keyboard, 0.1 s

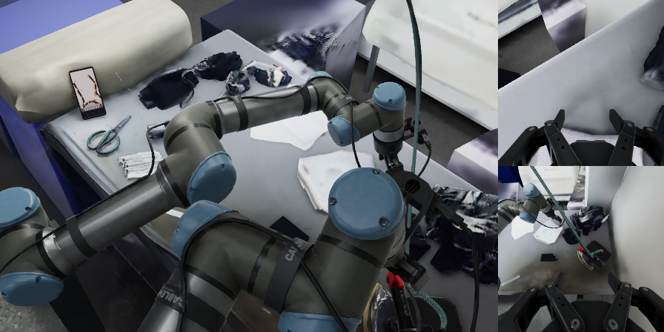R 213 685 397, 32 89 32, 68 1 -73, 88. L 401 1086 910, 24 97 5, 21 0 -98, 87. Camera 1098, 0 76 65, 100 0 0

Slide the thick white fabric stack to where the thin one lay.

L> d1
